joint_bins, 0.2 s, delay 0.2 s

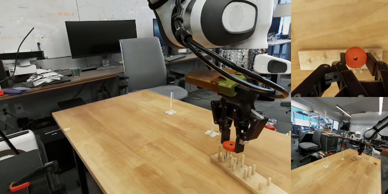R joints -14 29 2 -114 -3 140 2, 584 -124 102, -6 -1 -100, 19 98 -2, 36. Camera 210 -357 357, 50 81 -31, 84 -54 -7

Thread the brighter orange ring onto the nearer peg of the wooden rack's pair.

124 133 128 135 128 125 123 1
